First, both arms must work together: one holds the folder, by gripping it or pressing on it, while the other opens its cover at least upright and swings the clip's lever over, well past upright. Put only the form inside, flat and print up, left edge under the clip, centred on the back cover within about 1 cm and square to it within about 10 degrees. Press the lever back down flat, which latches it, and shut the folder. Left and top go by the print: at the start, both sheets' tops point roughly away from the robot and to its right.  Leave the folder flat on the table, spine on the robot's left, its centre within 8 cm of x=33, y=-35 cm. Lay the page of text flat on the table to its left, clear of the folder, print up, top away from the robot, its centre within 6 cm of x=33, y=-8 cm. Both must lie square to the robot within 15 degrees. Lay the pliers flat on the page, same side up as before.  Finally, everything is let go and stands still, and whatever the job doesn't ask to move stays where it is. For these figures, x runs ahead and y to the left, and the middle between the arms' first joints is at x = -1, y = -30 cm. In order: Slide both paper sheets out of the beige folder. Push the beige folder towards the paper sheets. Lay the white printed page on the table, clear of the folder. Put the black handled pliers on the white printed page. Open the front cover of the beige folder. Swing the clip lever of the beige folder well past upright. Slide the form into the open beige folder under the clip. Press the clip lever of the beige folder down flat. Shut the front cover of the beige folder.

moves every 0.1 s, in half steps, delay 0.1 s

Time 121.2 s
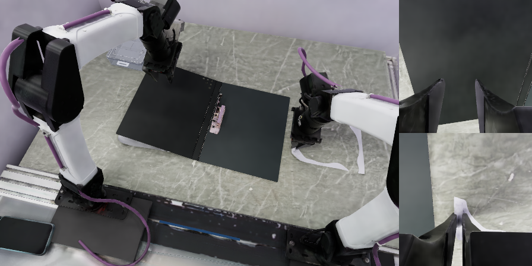C562 R571679334505597522597500477009 L473654377508595531596501473039

R437428478503526497492
R420434474506522499492
R419446470506520499492
R421452469506520499492
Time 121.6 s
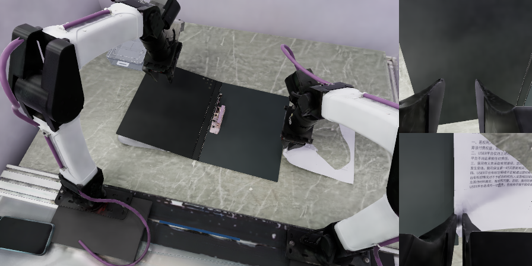C562 R560673329508598520595499470009 L473654377508595531596501473039

R420454474508520498492
R421454478510520498492
R417460489510518500492
R416468499510516500492
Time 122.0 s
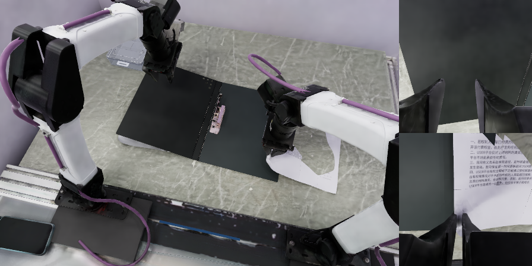C562 R547671324509598519595498468009 L473654377508595531596501473039

R432476506508514498492
R431492514506510499492
R431500520503508497492
R438498523505506497492
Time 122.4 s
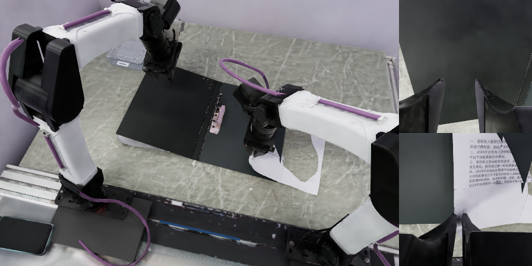C562 R536672325509598520594498466009 L473654377508595531596501473039

R434496526508504498492
R440494522508504498492
R442490526508504500492
R452488524508504500492
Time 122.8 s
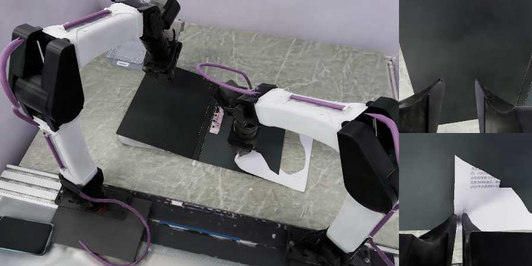C562 R527675327510598520595497468009 L473654377508595531596501473039

R461486519508504500492
R467482516508506500492
R467480518508506500492
R469480518508506498492
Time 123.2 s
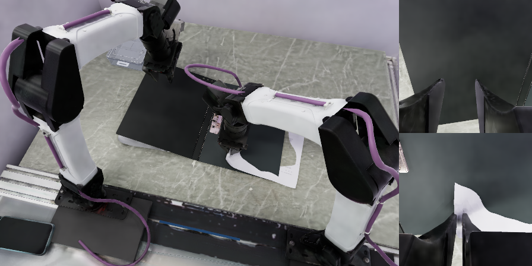C562 R521677329509598520595498468009 L473654377508595531596501473039

R475480514508504498492
R478480511506504499492
R480480509505504497492
R480480509505506497492
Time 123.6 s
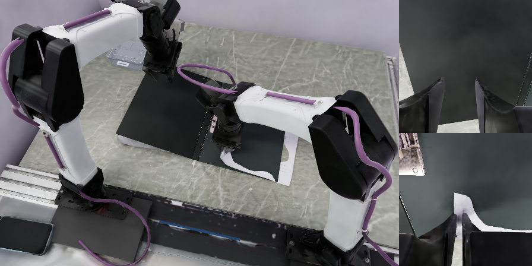C562 R518678330509597521595498468009 L473654377508595531596501473039

R485478508505506497492
R493478504505506497492
R497476503505504497492
R497474505506504499492
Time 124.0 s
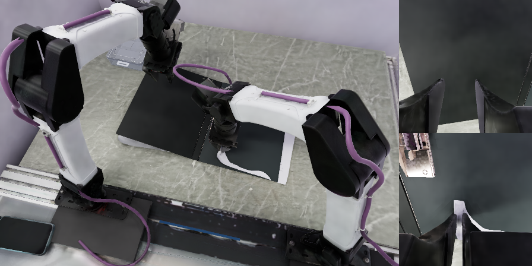C562 R516679331509597521595499468009 L473654377508595531596501473039

R497474505506504499492
R497474503506504499492
R497476503506504499492
R499480502
R500484502
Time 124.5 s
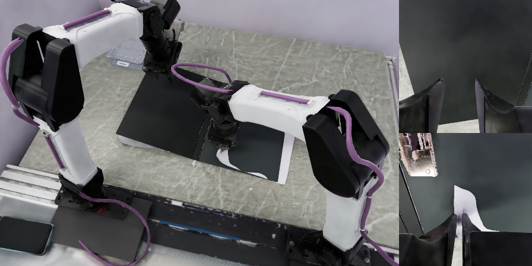C562 R515677331510597522594498467009 L473654377508595531596501473039

R500486502
R499488502
R497488503
R497490505
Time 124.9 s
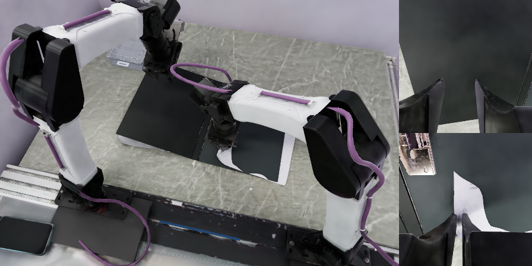C562 R516676331511597523594498466009 L473654377508595531596501473039

R499494502
hold
hold
hold
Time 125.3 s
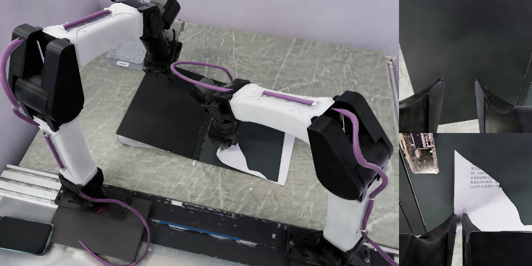C562 R515675332510597524594499466009 L473654377508595531596501473039

R488504501
R478504501
R474504502
R471512499498498499492
R480526494493498496492
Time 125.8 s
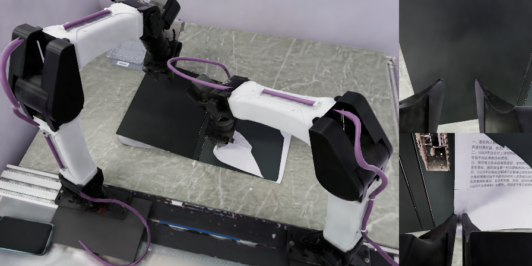C562 R511672333507596526594502467009 L473654377508595531596501473039

R486534491492498492492
R490538492492498492492
R488536493492494494492
R486536493494488493492
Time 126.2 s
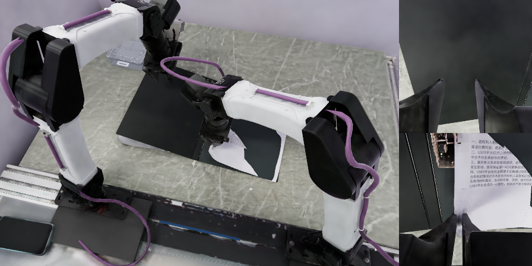C562 R509673333508596526595501468009 L473654377508595531596501473039

R486536495495486495492
R490534494495488495492
R495532495495490495492
R497530497495492495492
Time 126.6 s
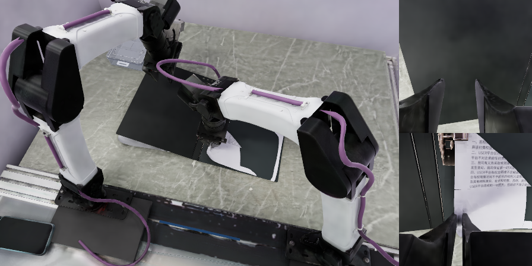C562 R508674332508596525596500470009 L473654377508595531596501473039

R496530499495494497492
R496530499495494497492
R496530499495494497492
R495526497495496497492
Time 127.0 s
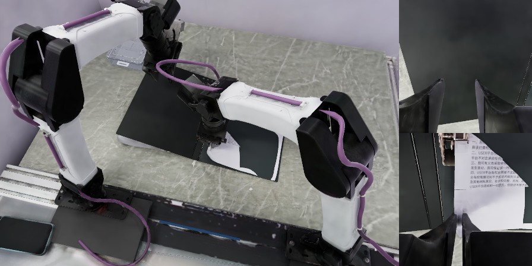C562 R508675332508596525596499472009 L473654377508595531596501473039

R496516499
R494504499
R494496501
R496496499
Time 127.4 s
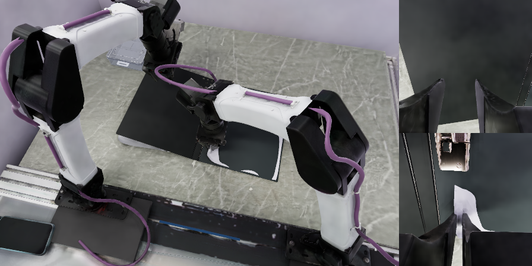C562 R508678332509597523596497473009 L473654377508595531596501473039

hold
hold
hold
hold
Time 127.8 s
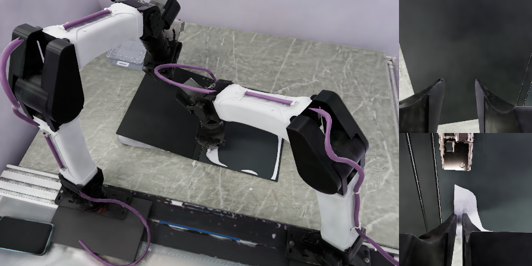C562 R507678332509597523596498473009 L473654377508595531596501473039

hold
hold
R502498500500500500516
R502498500500500500516
R502498500500500500515
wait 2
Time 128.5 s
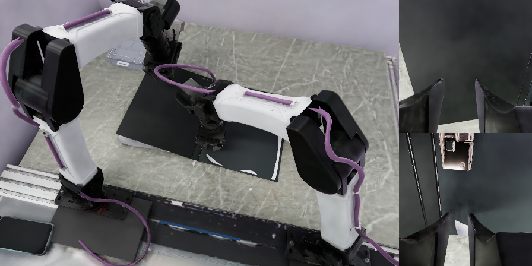C562 R507678332509597523596498473023 L473654377508595531596501473039

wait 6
R500482502
R499464504
R499446506
R496432509
